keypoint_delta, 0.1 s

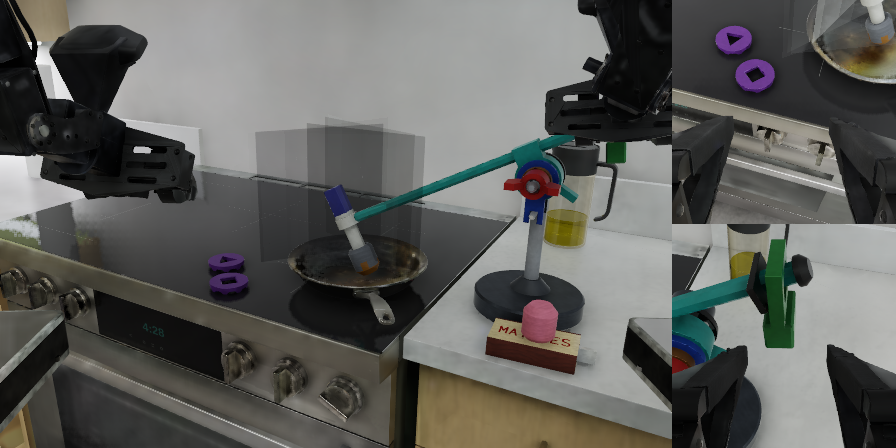R 317 121 655, 41 32 86, 91 -11 -39, 45. L -185 178 624, 26 43 86, 96 -3 -28, 55. Camera 397, 0 33 94, 100 0 0

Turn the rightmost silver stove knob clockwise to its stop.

R492512510517506493506505491 L527558517503513485527516487
